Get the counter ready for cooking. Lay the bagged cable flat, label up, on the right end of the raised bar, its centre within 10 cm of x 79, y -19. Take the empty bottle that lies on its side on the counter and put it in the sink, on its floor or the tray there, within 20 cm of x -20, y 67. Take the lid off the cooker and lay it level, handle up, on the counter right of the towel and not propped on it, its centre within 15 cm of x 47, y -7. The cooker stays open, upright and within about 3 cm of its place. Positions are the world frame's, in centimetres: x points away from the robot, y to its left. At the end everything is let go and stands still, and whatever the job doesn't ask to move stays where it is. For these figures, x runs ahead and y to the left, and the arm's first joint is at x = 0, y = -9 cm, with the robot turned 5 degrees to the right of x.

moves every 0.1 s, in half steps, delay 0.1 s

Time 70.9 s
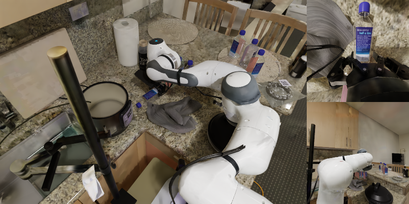C549 R502717448499600499432500573065e572626353

R499498502501502498460
R501498502501502498460
R501500502501502498460
R501500502500502500460
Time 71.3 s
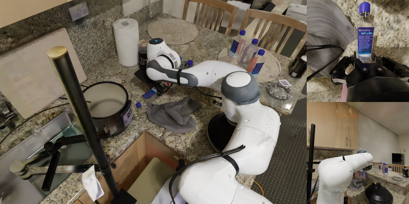C549 R502717448499600499432500573058e572626353

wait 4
R502468501501500498490
R502436499501498498490
R501392488500488500490
R502356478499480502490
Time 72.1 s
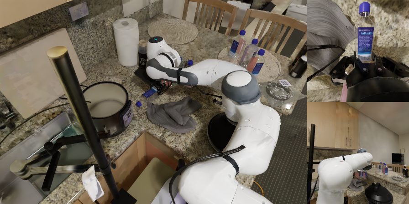C549 R502711449500600500432500573058e572622353

R497330451499462504490
R495318430499446504490
R476324406499430504490
R458336389499420504490
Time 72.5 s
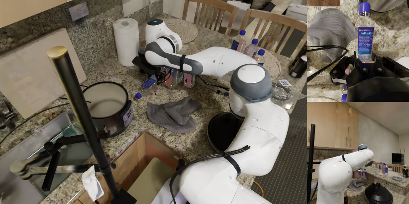C549 R499685444498600501419498558058e575613349

R432360377501414504490
R413378372503412505490
R392402372505414505490
R382416374505418504490
